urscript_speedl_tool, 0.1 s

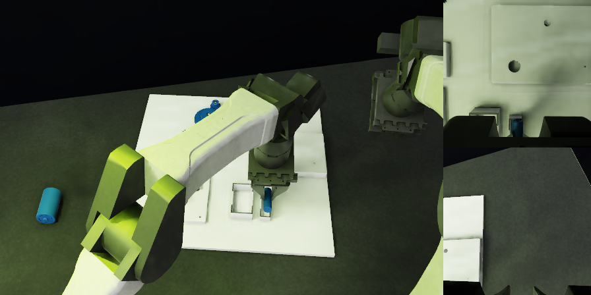R 287 608 564, 8 83 56, 99 0 -14, 30. L 79 677 483, 3 95 30, 100 -1 -7, 11. Camera 717, 0 75 66, 100 0 0

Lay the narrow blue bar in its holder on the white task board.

speedl(in_tool([0.002, 0.008, -0.002, -0.02, 0.00, -0.01]), a=5) # right
rq_move(151) # right
speedl(in_tool([-0.003, -0.004, 0.010, 0.00, 0.00, 0.00]), a=5) # left
rq_move(255) # left
